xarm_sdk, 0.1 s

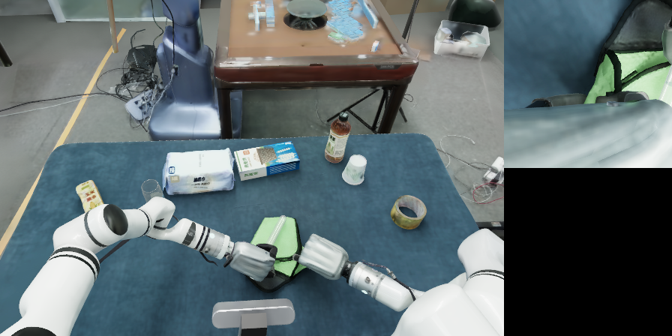R 325 -173 45, 25 16 -96, 44 86 26, 0, tips 0 106 108, -12 115 137, -19 82 91, -37 86 78, -52 84 64. L 342 -46 51, 56 -32 -76, -49 -87 1, 19, tips -30 95 114, -26 113 152, -7 82 92, 3 93 75, 22 93 73. Camera -70 -14 910, 65 -2 -76, -4 -100 -1
right.set_servo_cartesian([324.7, -173.2, 44.7, 165.0, 8.2, 150.5])
right.set_gripper_position(0)
right.move_thumb(-0.2, 105.7, 108.4)
right.move_index(-11.8, 114.8, 137.0)
right.move_middle(-18.8, 81.9, 90.8)
right.move_ring(-37.4, 85.8, 77.8)
right.move_little(-51.5, 83.7, 64.0)
left.set_servo_cartesian([342.4, -45.8, 50.9, 179.5, -40.2, -29.0])
left.set_gripper_position(174)
left.move_thumb(-29.8, 94.8, 114.1)
left.move_index(-25.6, 112.9, 151.7)
left.move_middle(-7.3, 82.4, 92.2)
left.move_ring(2.7, 92.8, 74.9)
left.move_little(21.6, 92.6, 72.8)

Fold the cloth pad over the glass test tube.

right.set_servo_cartesian([324.5, -173.2, 44.5, 165.0, 8.2, 150.5])
right.set_gripper_position(3)
right.move_thumb(-0.3, 105.6, 108.8)
right.move_index(-11.8, 115.0, 137.1)
left.set_servo_cartesian([341.3, -45.2, 50.2, 179.7, -40.1, -29.3])
left.set_gripper_position(344)
left.move_thumb(-30.6, 92.4, 119.1)
left.move_index(-27.5, 118.3, 154.0)
